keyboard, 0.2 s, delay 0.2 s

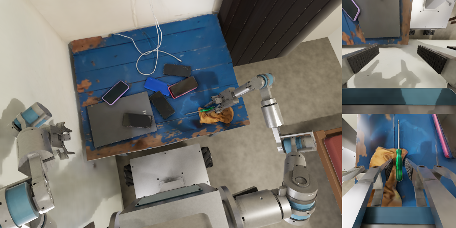R 211 1177 323, -47 88 -9, -21 -1 98, 32. L -455 957 104, -2 100 1, 22 2 -98, 92. Camera 1209, 0 97 24, 100 0 0

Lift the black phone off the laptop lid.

R> d3 r5 w1 z2 L> d41 f23 w27 e3 l3
